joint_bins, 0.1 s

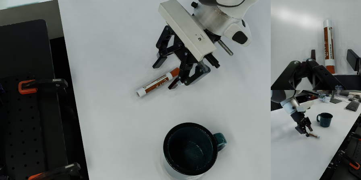R joints 20 41 -11 -109 3 115 -12, 452 58 22, -54 -18 -82, -33 95 1, 60. Camera 296 -297 763, 10 41 -91, 97 -24 0

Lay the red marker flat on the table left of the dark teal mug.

128 122 127 131 127 119 129 255
